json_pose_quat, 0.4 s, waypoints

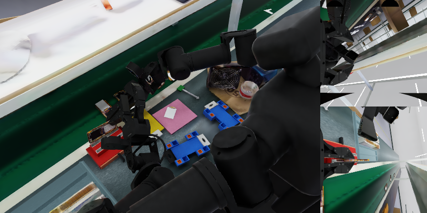R 477 245 109, -5 92 -39, 99 0 -12, 9. L 437 175 255, 83 -50 24, -44 -34 83, 72. Camera -56 497 862, 47 -44 -77, -69 -73 0
{"right": {"position": [0.477, 0.245, 0.109], "rotation": [0.427, -0.612, -0.565, -0.353], "gripper": 0.009}, "left": {"position": [0.437, 0.175, 0.255], "rotation": [0.553, 0.600, 0.148, 0.559], "gripper": 0.072}}

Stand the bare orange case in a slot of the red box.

{"right": {"position": [0.477, 0.246, 0.098], "rotation": [0.427, -0.612, -0.565, -0.352], "gripper": 0.000}, "left": {"rotation": [0.553, 0.598, 0.148, 0.561]}}
